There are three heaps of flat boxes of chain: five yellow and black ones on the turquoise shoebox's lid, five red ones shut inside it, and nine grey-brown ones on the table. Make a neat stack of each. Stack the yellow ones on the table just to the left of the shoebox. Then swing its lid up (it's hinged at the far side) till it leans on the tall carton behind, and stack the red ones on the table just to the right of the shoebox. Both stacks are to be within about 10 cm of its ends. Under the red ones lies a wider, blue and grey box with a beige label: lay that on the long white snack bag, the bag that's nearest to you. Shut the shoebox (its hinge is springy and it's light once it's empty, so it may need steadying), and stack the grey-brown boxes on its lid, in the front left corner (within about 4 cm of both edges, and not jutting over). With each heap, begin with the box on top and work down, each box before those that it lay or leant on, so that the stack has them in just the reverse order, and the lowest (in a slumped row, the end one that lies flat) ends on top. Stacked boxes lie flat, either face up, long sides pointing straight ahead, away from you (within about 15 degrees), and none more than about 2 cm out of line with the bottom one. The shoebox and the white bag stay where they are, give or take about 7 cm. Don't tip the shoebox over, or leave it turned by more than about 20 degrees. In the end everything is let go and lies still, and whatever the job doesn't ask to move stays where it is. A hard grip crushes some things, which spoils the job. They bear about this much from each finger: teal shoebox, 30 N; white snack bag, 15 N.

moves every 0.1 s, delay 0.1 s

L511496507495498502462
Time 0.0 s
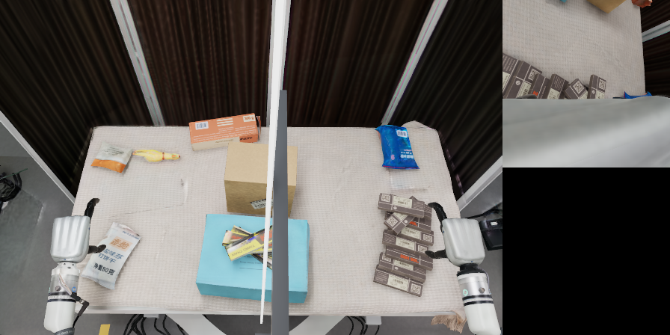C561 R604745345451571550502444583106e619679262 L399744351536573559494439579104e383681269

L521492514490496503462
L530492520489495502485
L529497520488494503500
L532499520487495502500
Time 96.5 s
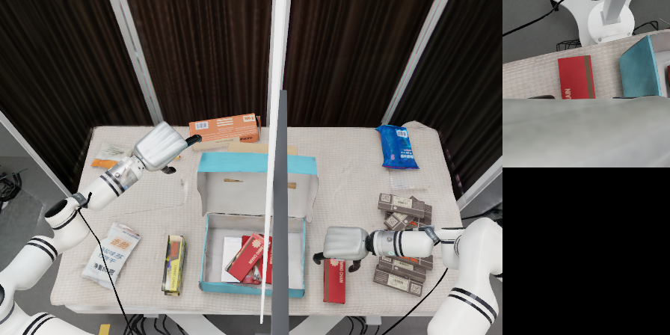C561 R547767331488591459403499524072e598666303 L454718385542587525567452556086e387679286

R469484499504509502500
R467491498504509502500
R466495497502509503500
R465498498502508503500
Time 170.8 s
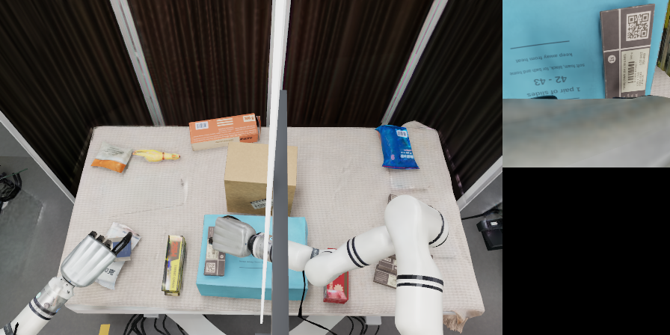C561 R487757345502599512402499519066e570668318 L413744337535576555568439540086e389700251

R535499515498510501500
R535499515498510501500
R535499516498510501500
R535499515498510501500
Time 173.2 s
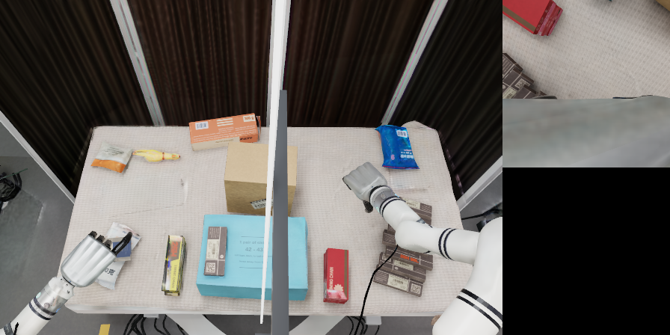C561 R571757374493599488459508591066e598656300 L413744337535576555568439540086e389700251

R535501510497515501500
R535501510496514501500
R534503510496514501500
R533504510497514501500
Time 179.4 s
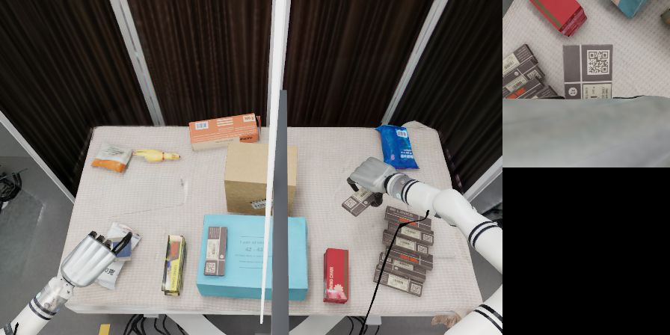C561 R568754372490596475435512575047e609667291 L413744337535576555568439540087e389700251

R473499494502487502490
R469499494503485502490
R473499494502488502490
R474499493502487502490
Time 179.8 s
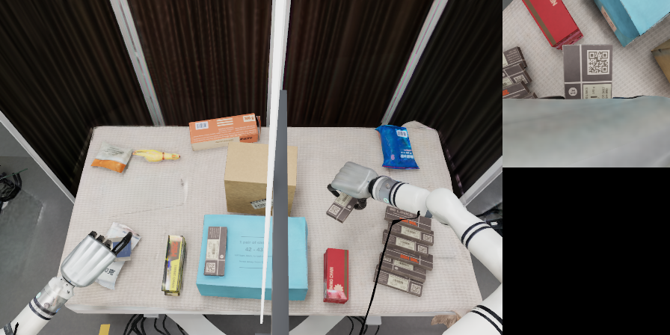C561 R556754369492597476421509561047e609672292 L413744337535576555568439540087e389700251

R470498493503484501490
R473498493501488502490
R472498494502490502490
R469499493503489501490
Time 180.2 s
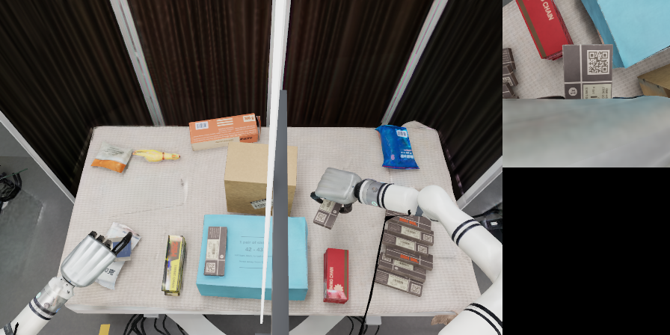C561 R546754366495597478411506546047e607676294 L413744337535576555568439540087e389700251

R468498491501490501490
R468498491501493501490
R467499490502494501490
R464499488501494501490
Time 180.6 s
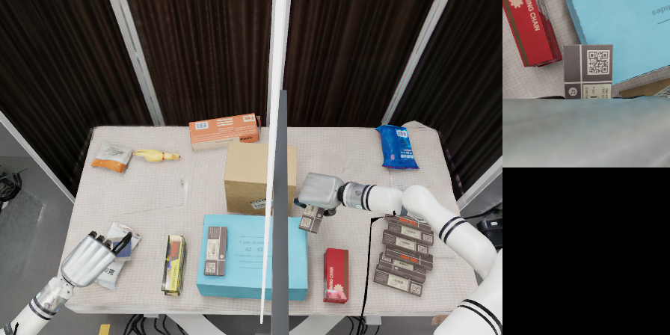C561 R534754362496597478407504536047e604677297 L413744337535576555568439540087e389700251

R465498489501495500490
R464498490502494500490
R464498489502494501490
R465499488502495501490
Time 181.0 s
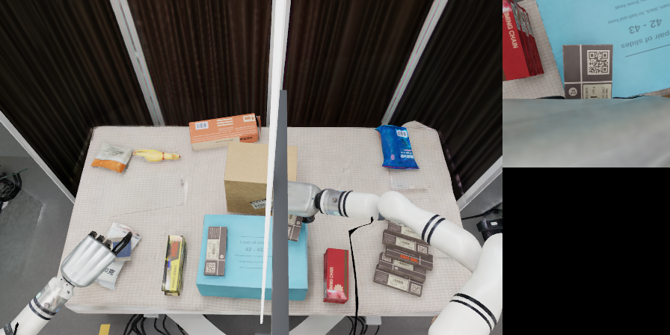C561 R519754357497598479404503528047e600676302 L413744337535576555568439540087e389700251

R464499488502494501490
R464499488501494501490
R464498488501495501490
R464498488502494500490
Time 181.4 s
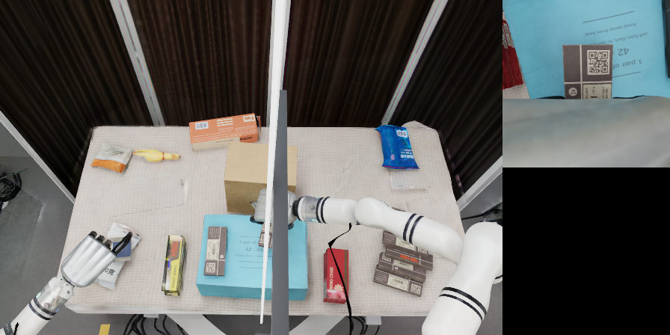C561 R505754352498598479402502522047e593676308 L413744337535576555568439540087e389700251

R465499488502494500490
R464499488502494501490
R464499487502494501490
R471499490501496501490
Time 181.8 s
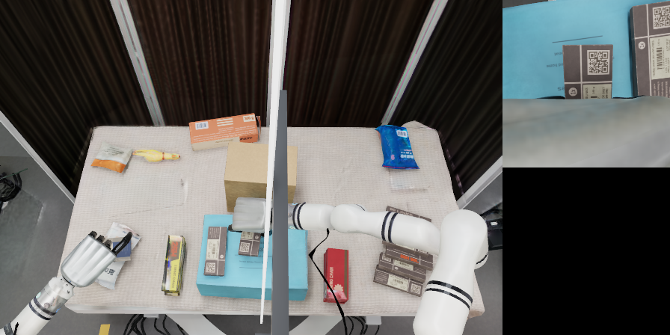C561 R491754347499598481401502514047e585674313 L413744337535576555568439540087e389700251

R472499490501496501490
R469499490501495501490
R466499488502495501490
R470499490502496500490
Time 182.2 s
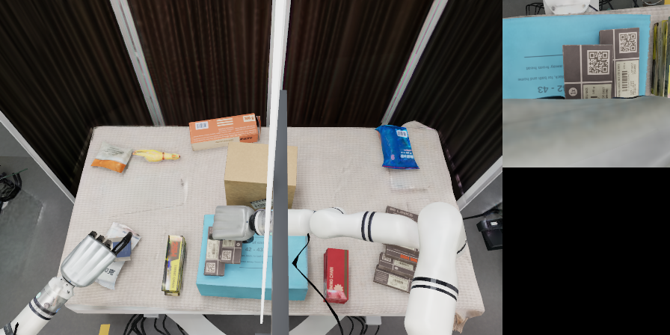C561 R481754343499598481400501509047e578674316 L413744337535576555568439540087e389700251

R477499493501496500490
R483503496501497501490
R488507497
R490508497501498501490
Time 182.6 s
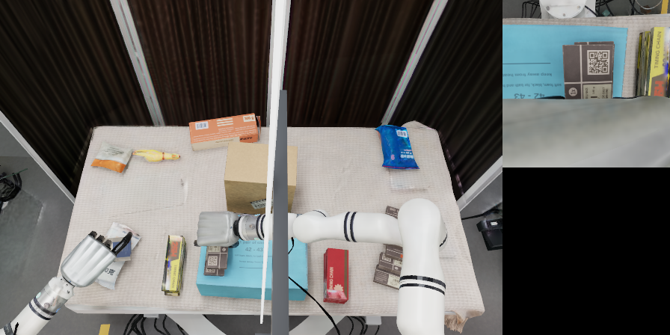C561 R473756340500598482400500505047e570675318 L413744337535576555568439540087e389700251

R493505500
R496504500
R498505501
R499506501
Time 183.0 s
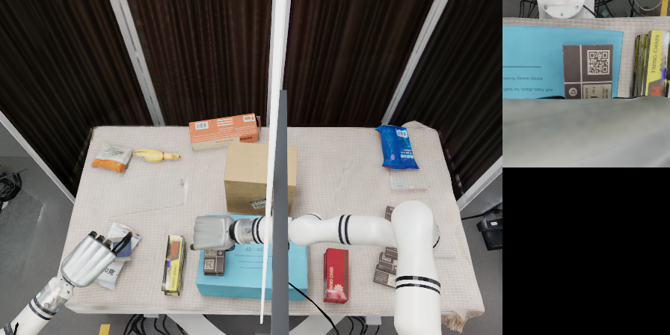C561 R471758339500598482400500504047e569678319 L413744337535576555568439540087e389700251

R499506501
R499506501
R499503502
R499500502
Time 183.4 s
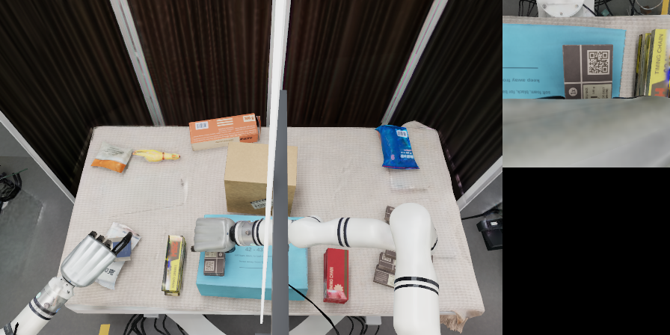C561 R471761339499598482400500504047e569681318 L413744337535576555568439540087e389700251

hold
hold
hold
R500500501501500500524
R500500501501500500524
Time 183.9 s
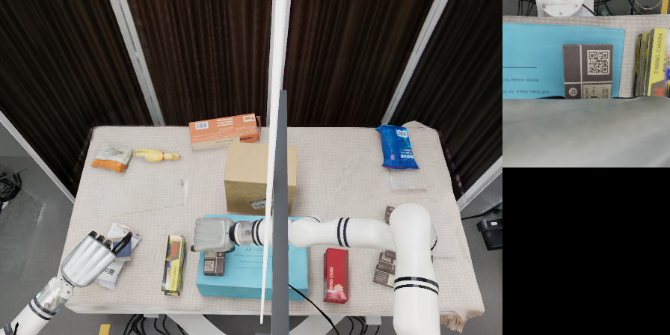C561 R471761340499598482400500504048e569681318 L413744337535576555568439540087e389700251

R500500501500500500514
R500500500500500500505
hold
hold
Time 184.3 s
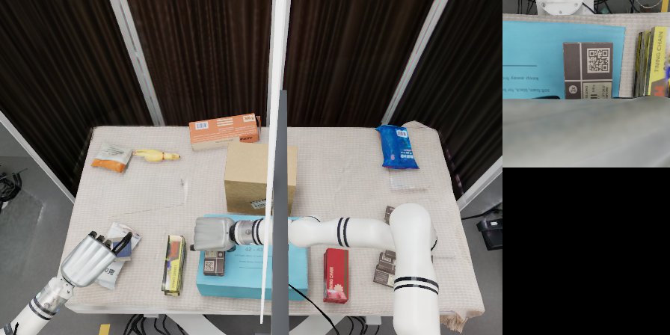C561 R471761340499598483400500504060e569681318 L413744337535576555568439540087e389700251

hold
R501485501500501499510
R503472501500503499510
R516476507501507499507
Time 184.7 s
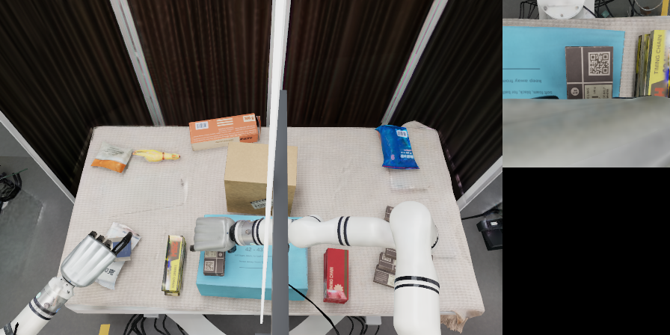C561 R472758339500598482400501505064e569677318 L413744337535576555568439540087e389700251

R530491509500510498500
R537499511499512497500
R536499511499513497500
R536499511499513498500
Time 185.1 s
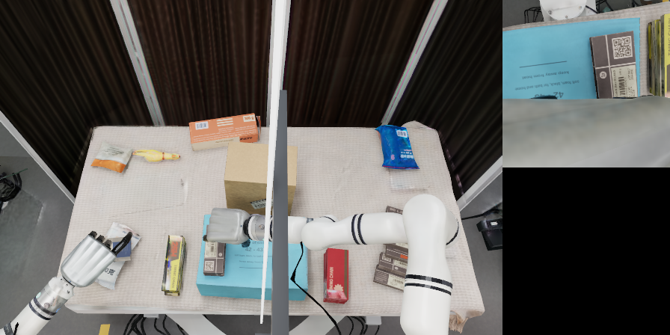C561 R484754343500598481402504521066e573664317 L413744337535576555568439540087e389700251

R536499510500512498500
R537500511499512497500
R536500510499513497500
R535499511500513498500
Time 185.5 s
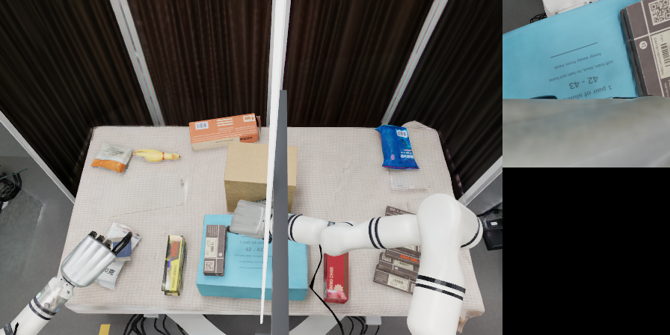C561 R499753347500598480408507537066e577657314 L413744337535576555568439540087e389700251

R535499509499512498500
R536499510499513498500
R537500510499513498500
R536500510499513498500
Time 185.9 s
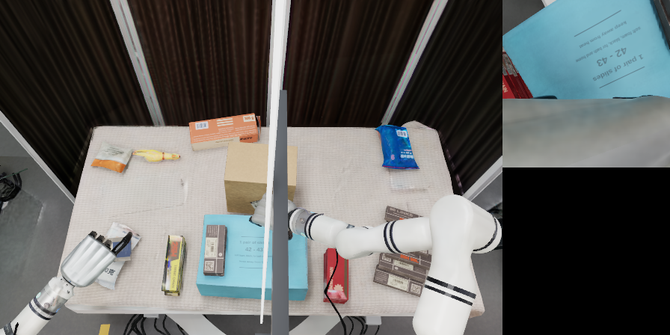C561 R512753350499598479415510552066e580652310 L413744337535576555568439540087e389700251

R536500510499513497500
R536500510499513497500
R535500510499512498500
R536500510499512498500
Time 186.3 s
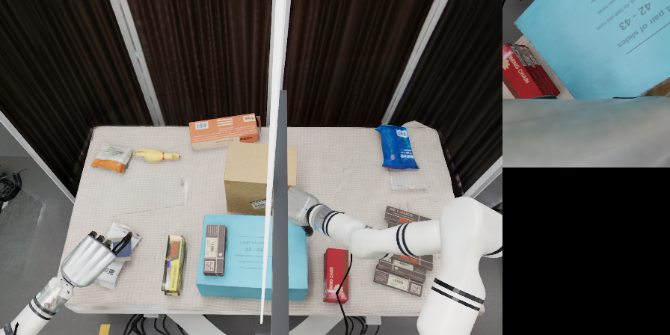C561 R526753354498597478426514566066e583648307 L413744337535576555568439540087e389700251

R537501509499513498500
R536501509499513498500
R536502509499513497500
R536502510499513497500
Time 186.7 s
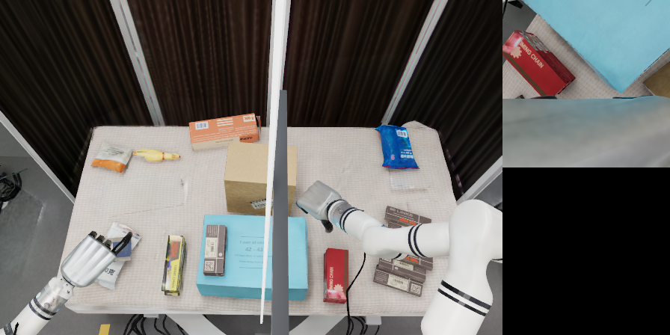C561 R541754357498597476439518577066e585646305 L413744337535576555568439540087e389700251

R535501511500512498500
R536501511500512498500
R537503510499513498500
R536503510499513498500
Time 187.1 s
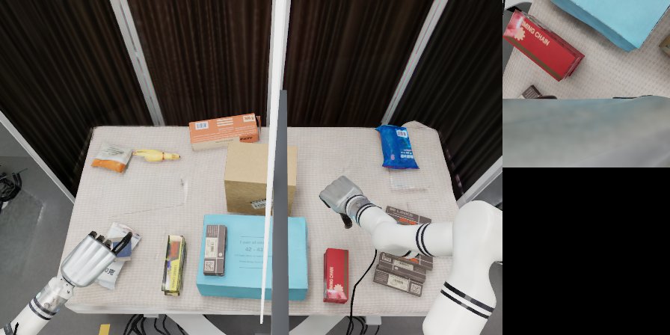C561 R555755361496597476454520586066e585645304 L413744337535576555568439540087e389700251

R536504509499513498500
R535504509499513497500
R535505509499512497500
R533506509499512498500
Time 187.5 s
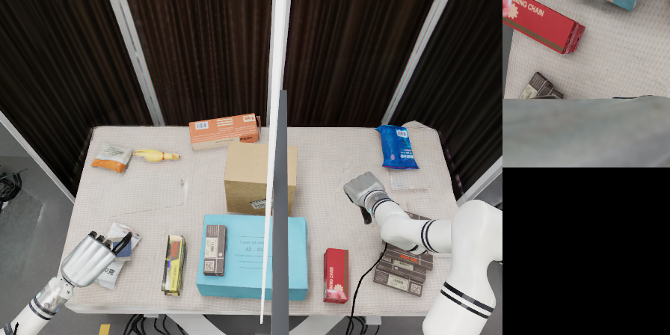C561 R569757364496597476470522593066e585645304 L413744337535576555568439540087e389700251

R534507508499512498500
R534509507499512498500
R533509508499512498500
R534511508498513498500
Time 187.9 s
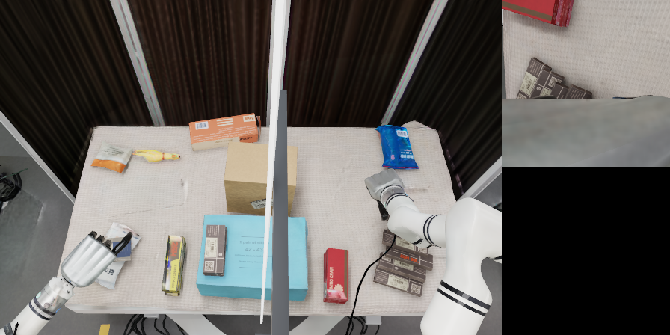C561 R583759368494597476487524596067e583647306 L413744337535576555568439540087e389700251

R533511508498513498500
R531513508499512498500
R530515508499512498500
R529518507499512498500
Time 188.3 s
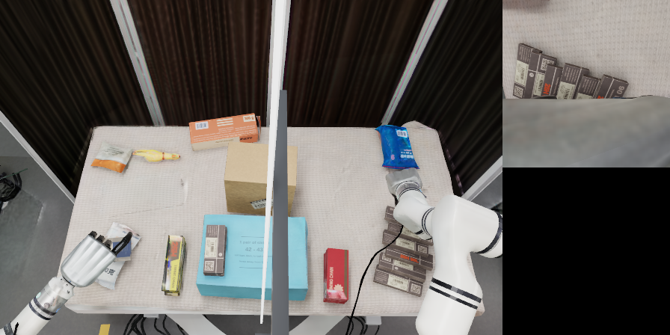C561 R595763371493597475503525597067e581651310 L413744337535576555568439540087e389700251

R528520506499512498500
R515513503499507499500
R511515502499506499500
R512517504499507499500
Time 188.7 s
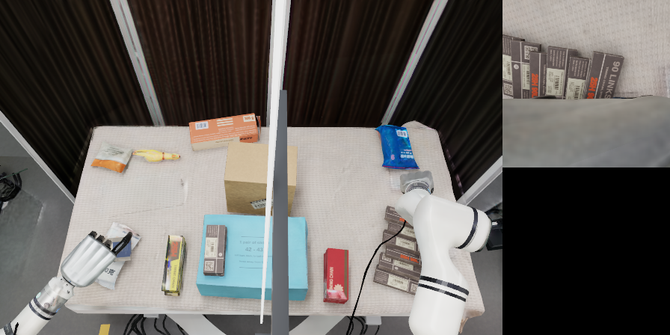C561 R604770373492597475517526595067e577658314 L413744337535576555568439540087e389700251

R512518503499507499500
R505511502499504499500
R502510501499503500500
R501511501500503500500
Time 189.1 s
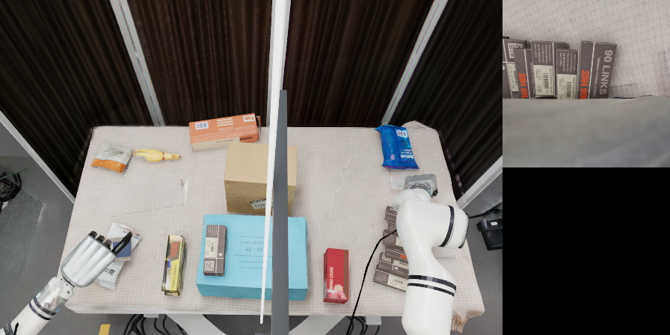C561 R608775374491596475526527593067e572666317 L413744337535576555568439540087e389700251

R502511500500503499500
R502510500500503499500
R501508501500503500500
R500508501499502500500
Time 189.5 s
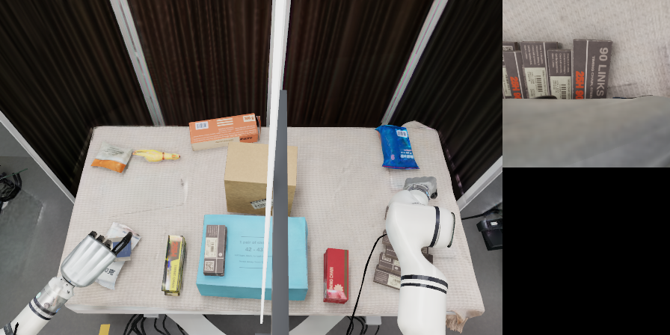C561 R609779374491596475530526592067e569670318 L413744337535576555568439540087e389700251

R500507501499502499500
R500507501500502500500
R499505501
R500502500
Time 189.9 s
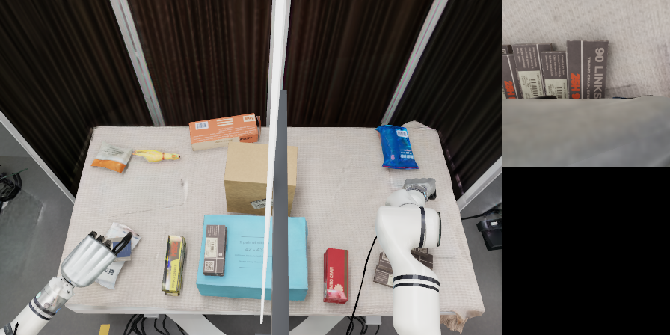C561 R610782374491596475532527591067e566673319 L413744337535576555568439540087e389700251

hold
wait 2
R499509497
R499518495
R498523493
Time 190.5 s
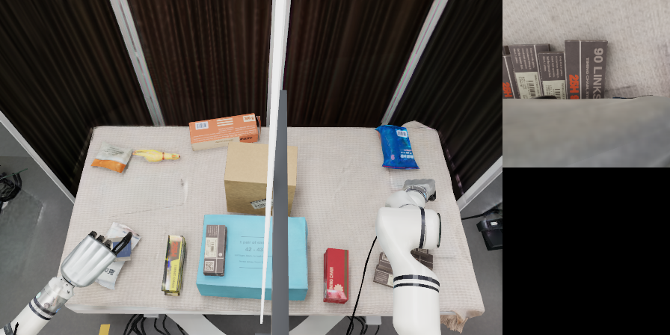C561 R609785373490596475532527591067e567676319 L413744337535576555568439540087e389700251

R498522494
R499513497500500499460
R500504499500500499460
R500500501500500500481
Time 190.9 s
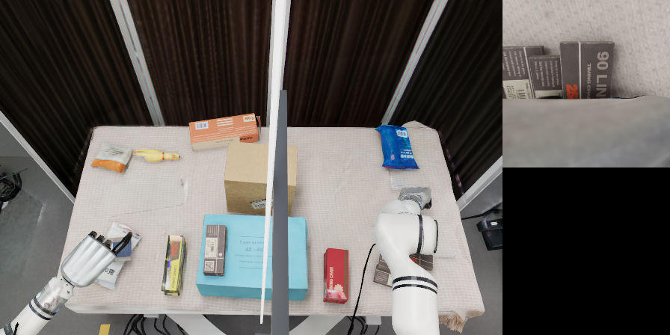C561 R609790372491596475533527591049e568680319 L413744337535576555568439540087e389700251

R500499501500500500486
R500499501500500500486
R500499501500500500486
R499481501
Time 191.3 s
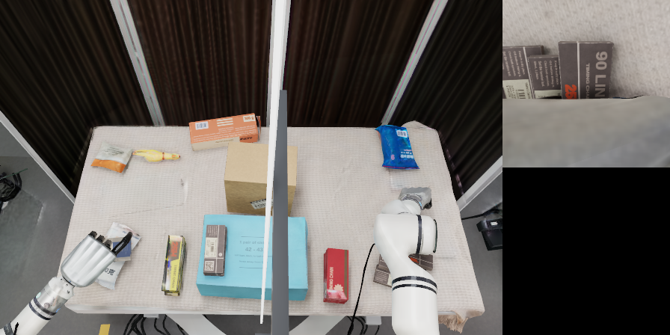C561 R609790372490596475533527590047e568677319 L413744337535576555568439540087e389700251

R500463501
R500448504502496500490
R499444503502492501490
R491447501502491501490
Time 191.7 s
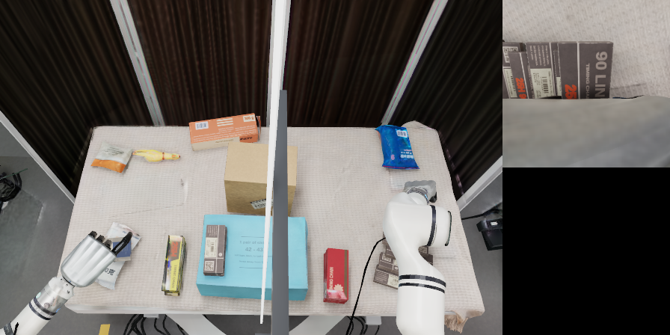C561 R609777371492596474529528592047e569666318 L413744337535576555568439540087e389700251

R484451499503491501490
R475464496502491501490
R474471496502492501490
R470478494502493501490
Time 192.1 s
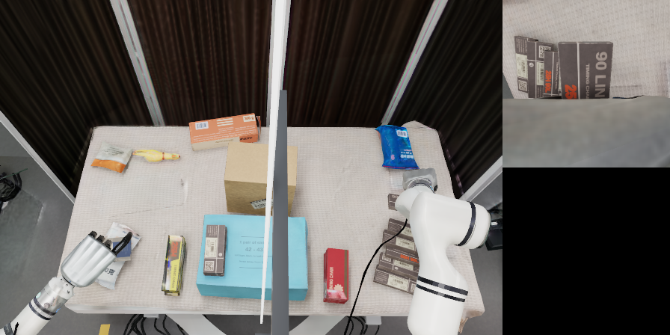C561 R600759369494597475515526595047e573648311 L413744337535576555568439540087e389700251

R469481494502493501490
R467485494502493501490
R466487493502492501490
R477492496501495501490
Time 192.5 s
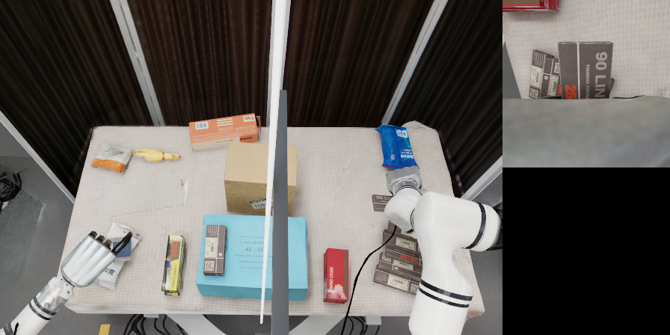C561 R587753366495597476505524597047e571641308 L413744337535576555568439540087e389700251

R477494496501496501490
R472494494501494500490
R464494492501493501490
R464495493502493501490
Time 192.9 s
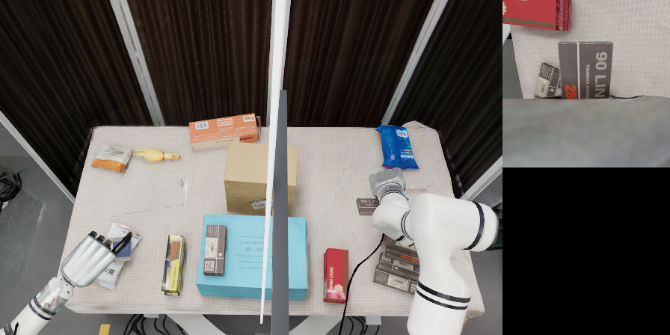C561 R576751364496597477497523597047e568638307 L413744337535576555568439540087e389700251

R464496492502493501490
R464498491501492501490
R464499492501492501490
R464499492501493501490
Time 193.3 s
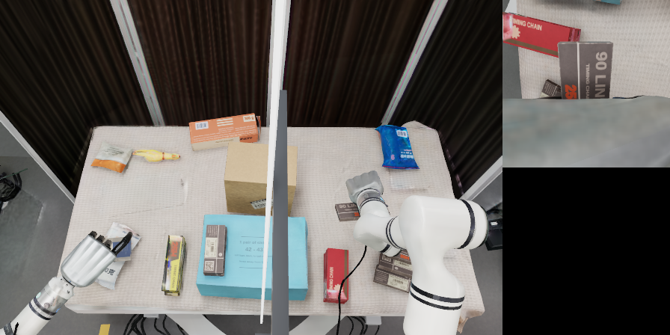C561 R562750361498598478486521597047e563636306 L413744337535576555568439540087e389700251

R464500491501493501490
R464500491501493501490
R464500491501492500490
R464500492501492501490
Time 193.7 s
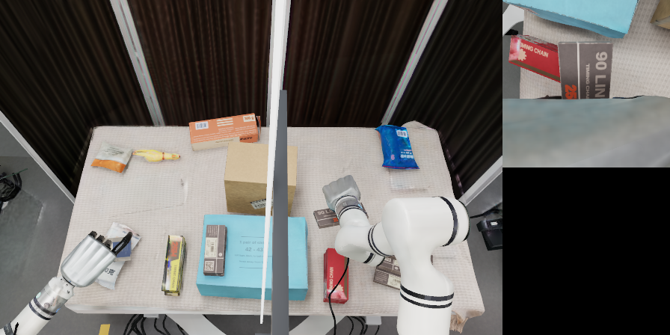C561 R547750358499598479476520595047e557637307 L413744337535576555568439540087e389700251

R464500491502490501490
R464500491502489501490
R470500492501490501490
R470500493502487501490
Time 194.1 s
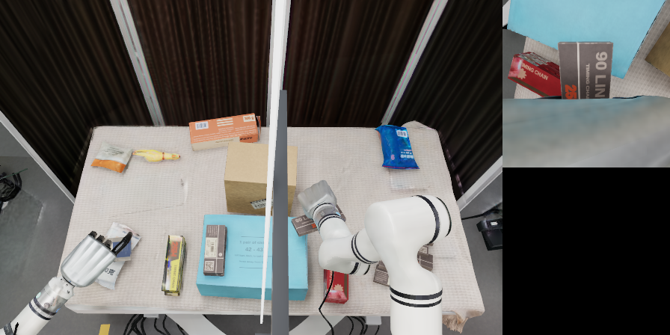C561 R534750354500598481462517591047e552638308 L413744337535576555568439540087e389700251

R468500492503484502490
R475500493502488502490
R477500494501488501490
R470500493502485501490
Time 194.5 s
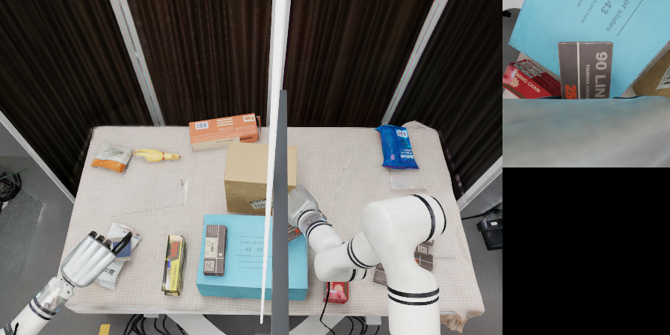C561 R523750352502599485445514583047e551639309 L413744337535576555568439540087e389700251

R476501494501488502490
R477501494501488502490
R473501493502485501490
R464500491503482502490
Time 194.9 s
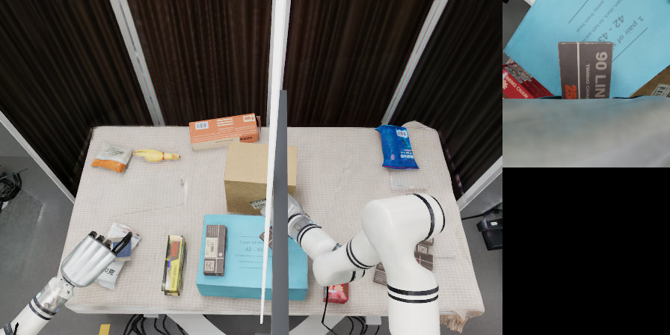C561 R511750349503599488429510570047e552641310 L413744337535576555568439540087e389700251

R465501491502483502490
R466501491502482502490
R466500491502482502490
R466501491502482501490
